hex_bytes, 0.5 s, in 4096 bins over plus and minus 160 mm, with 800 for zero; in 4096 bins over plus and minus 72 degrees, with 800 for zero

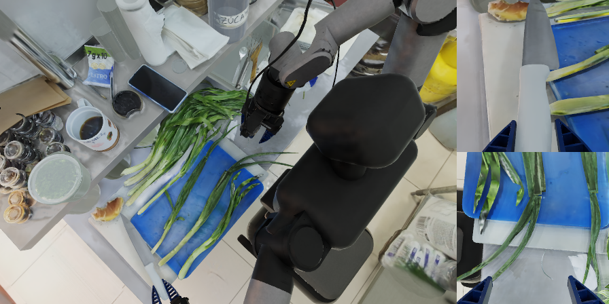R 79 781 267, -22 93 -30, -81 0 59, 59. L -221 930 -202, -51 38 77, 83 0 56, 30. Camera 1019, 0 97 26, 100 0 0

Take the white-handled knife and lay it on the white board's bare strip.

8008008008008008006AC73D7268B48BB7FE7BDFFF
